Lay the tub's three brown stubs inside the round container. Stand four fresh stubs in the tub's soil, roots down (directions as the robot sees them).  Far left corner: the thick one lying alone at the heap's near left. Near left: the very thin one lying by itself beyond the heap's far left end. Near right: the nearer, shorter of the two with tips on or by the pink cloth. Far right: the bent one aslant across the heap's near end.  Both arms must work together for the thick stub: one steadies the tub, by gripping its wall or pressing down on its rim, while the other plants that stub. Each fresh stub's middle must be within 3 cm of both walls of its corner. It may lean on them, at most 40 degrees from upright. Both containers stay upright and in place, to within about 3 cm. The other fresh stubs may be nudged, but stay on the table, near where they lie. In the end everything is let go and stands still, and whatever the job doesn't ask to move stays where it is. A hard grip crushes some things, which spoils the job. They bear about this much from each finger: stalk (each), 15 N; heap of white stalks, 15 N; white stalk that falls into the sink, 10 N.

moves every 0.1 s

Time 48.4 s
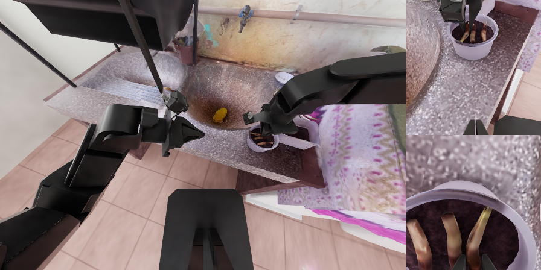C560 R555589301500600501494499600015e624507283 L502567287587547515517501401001e403589249

R500500500500500500509
hold
hold
hold
R508490509500505500500
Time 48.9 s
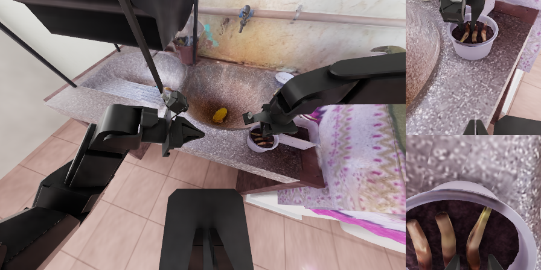C560 R555589300500600500494500600020e624507283 L502567287587547515517501401001e403589249

R516481518499510499500
R515482519501509499500
R517486522502514499500
R518491519500518498500
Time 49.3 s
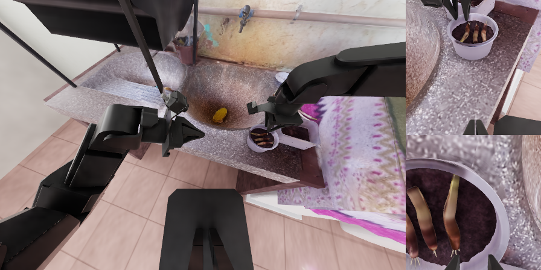C560 R560586305502600496508504600020e625505282 L502567287587547515517501401001e403588249

R522491525500521497500
R523491526500522498500 Le496495502
R524493528500522498500 Le495495502
R525493527500521498500
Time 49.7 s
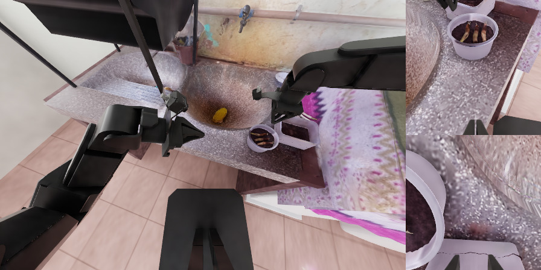C560 R567585314505600492536506593020e626504280 L501567287587547515517501401001e402588249

R527494529500521497500e501491496
R527494529500522498500e500491497
R526495528500520497500 L516501503500501499500
R521497523500517498500 L530503506500501498500
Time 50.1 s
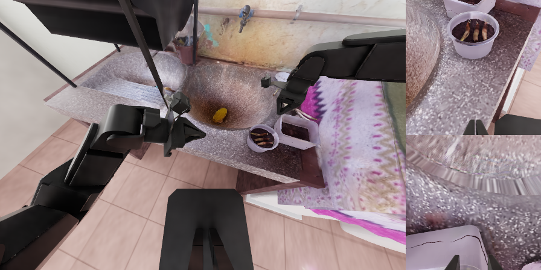C560 R576585323505599489560506580020e626503280 L504567288587547516517502401001e404588251

R518497520500514498500 L537502507499502496500
R516498518499513499500 L537502507499502496500
R515499519499514499500 L535505510
R515499519499514498500 L536504508
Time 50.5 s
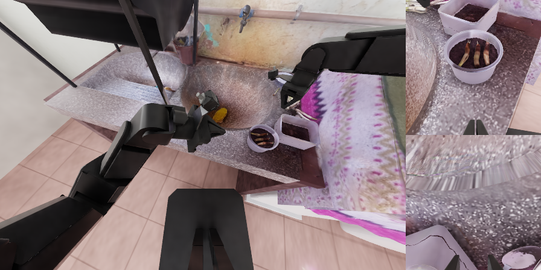C560 R583584331505599487574505567020e625503281 L518569291588544515515502401001e418594258

R515501517499513498500 L537504507498502498500e531506518
R514503516498514499500 L537505508499502498500e530504517
R514503515498514499500 L534507510
R514502516499513498500 L537505507498501498500
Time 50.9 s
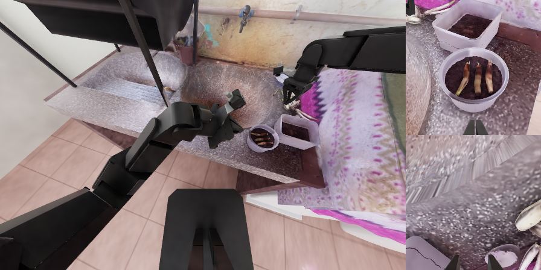C560 R589586337505598483585504552020e623504284 L531571294589543513514501401001e430596264

R513501516499514498500 L538505508
R511502515499513499500 L536506508
R511502514498513499500 L536506508499501498500
R511502513498515499500e491499509 L537507508
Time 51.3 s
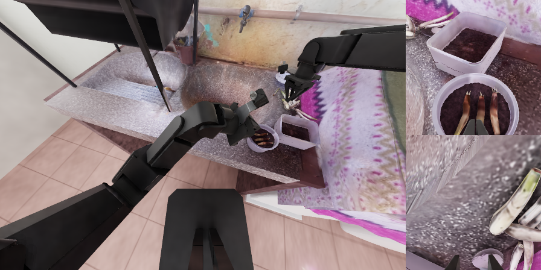C560 R593587342503598480594504534020e620505287 L545573297590541512513501401001e441598267

R510502513499514499500 L536508509
R511500512499512497500 L537507507499501499500
R509499511499513499500 L536508508
R507501509499512499500 L533509507499501499500
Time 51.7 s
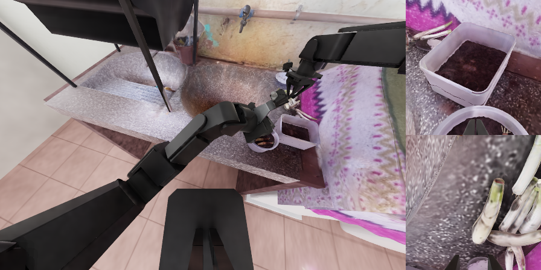C560 R597588346502597478599501517020e617505290 L558575300591539512512500401001e451597271

R505502505499508499500 L522505504
R502501504499507500500 L517507504e507493511
R501500504500507500500 L517507504500501499500e504492513
R501501503500506500500 L515509504
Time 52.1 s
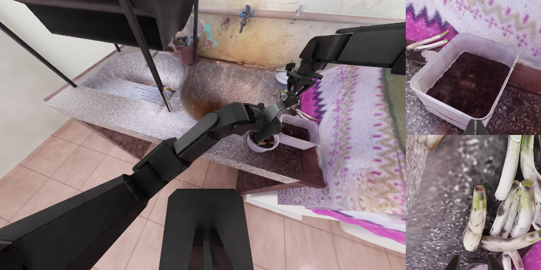C560 R599589347502597476600500507020e616506291 L565577301592538510511500401001e455595274

R500501502499505501500 L512510504
R500500503499504501500 L513506501
R500500503500504500500 L512503500e505494508
R500499502500504500500 L511503501500501499500e502493510
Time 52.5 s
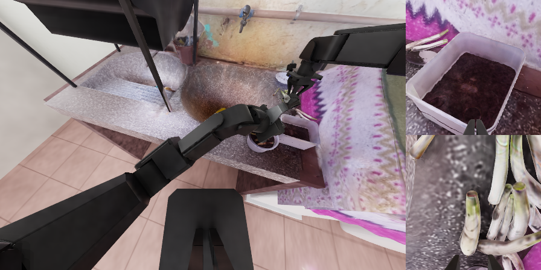C560 R600590348501597475600499502020e615507292 L569579302592537510511500401001e457594276

R499499501499503501500 L508504502
R499500502500503501500 L507506503
R499500502500503501500 L507505501
R499499501 L506502499
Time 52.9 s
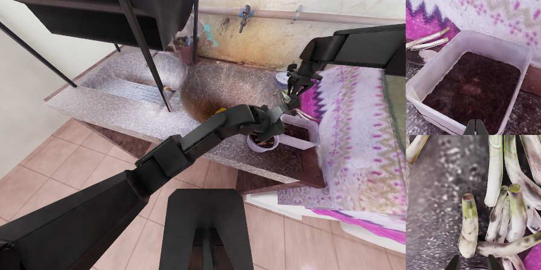C560 R600591348501597475600499498020e615507292 L570581303592538510511500401001e457593277

R498498501 L505498498e501496505
R497498501 L504498499e500496505
R497498501 L502499499
R497498501
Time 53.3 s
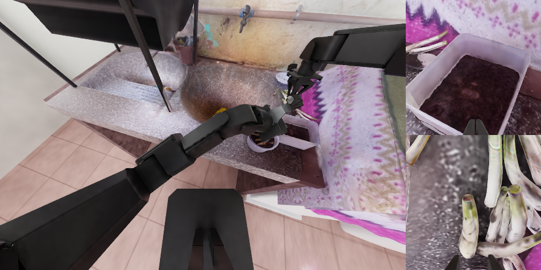C560 R600591349500597475600499498020e615507292 L571580302592538510510501401001e457592279

R498498501
hold
hold
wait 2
R499503504
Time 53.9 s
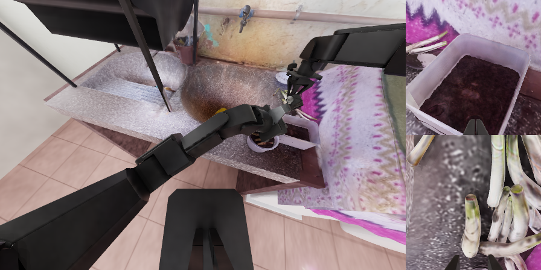C560 R600590349500597475600500497020e614508293 L571580303592538510510501401001e457592279

R498506507
R498508508500499500500
R499507506
R501506506
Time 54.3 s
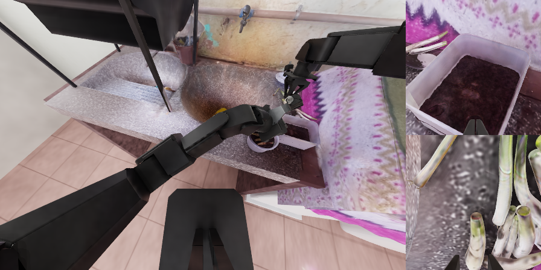C560 R599593352500597475600500498020e612510295 L571580303592538510510501401001e457592279

R501505506
R500506505500499499500
R499505505
R500503503
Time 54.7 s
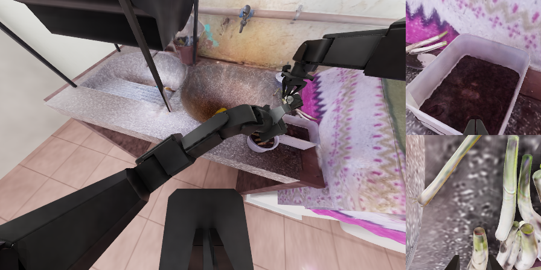C560 R598595354500597475600499499020e610511297 L571580303592538510510501401001e457592279

R502502501
R503501500
R502501499
R502501499
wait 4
R501503499
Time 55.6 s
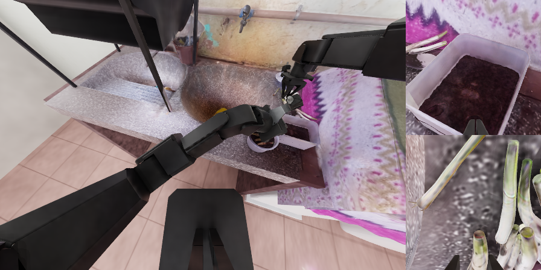C560 R598595354500597475600499499020e609511297 L571581302592538509510501401001e457592279

R501506499
R501508499
R501507500
R501505501
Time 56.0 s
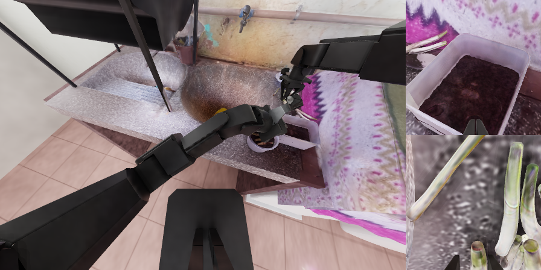C560 R599598353500597475600499499020e609513297 L571581302592538510510501401001e457592279

R500505502
R499507501
R499507501
R499503501
